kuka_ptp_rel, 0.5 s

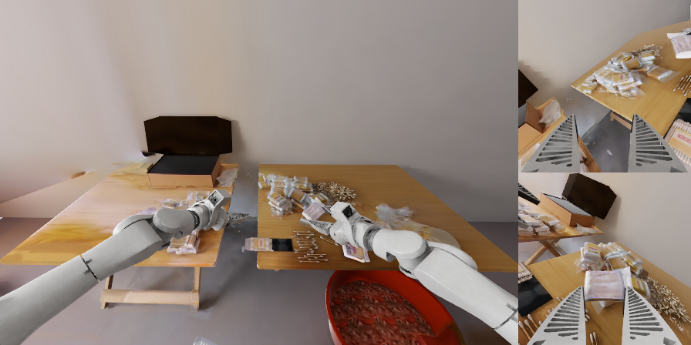R joints -53 -51 -16 -117 22 -29 5, 636 -188 111, 84 34 -42, 51 -77 39, 68. L joints 31 52 35 -111 -27 30 -4, 674 116 123, 79 -43 -44, -60 -69 -40, 95. Base. Camera 42 27 634, 87 1 -50, 0 -100 0

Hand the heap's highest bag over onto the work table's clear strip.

R: PTP_REL {A1 -3.03, A2 6.98, A3 4.31, A4 -4.51, A5 5.33, A6 -10.90, A7 -10.28}
R: GRIP(47.6)
L: PTP_REL {A1 2.24, A2 -4.64, A3 -4.86, A4 -1.82, A5 -6.66, A6 9.15, A7 9.22}
L: GRIP(96.4)
